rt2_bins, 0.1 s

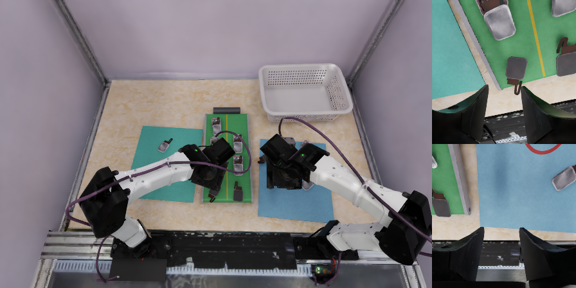R 179 -156 117, 32 1 -95, -2 -100 -1, 54. L 196 79 84, 31 -10 -95, -35 -94 -2, 46. Camera -157 25 954, 51 3 -86, 1 -100 -3

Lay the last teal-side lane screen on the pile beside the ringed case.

0 128 128 129 129 127 129 97 128 127 124 127 127 128 122
